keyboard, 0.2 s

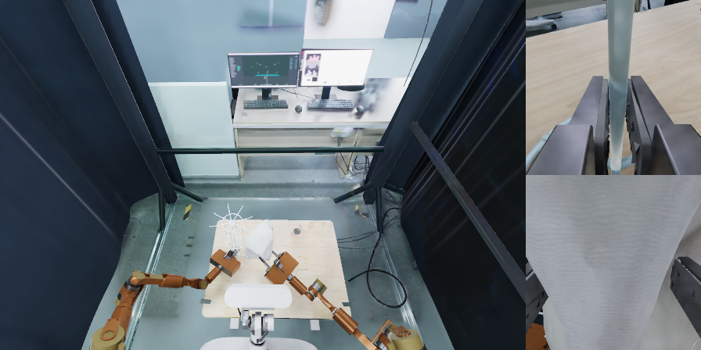R -9 1142 523, -73 -31 61, 66 -8 75, 53. L -184 1375 652, 52 31 80, 84 1 -55, 6. Camera 1450, -1 73 68, 100 2 0

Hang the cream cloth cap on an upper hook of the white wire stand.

R> a10 r2 w6 x39 L> x6
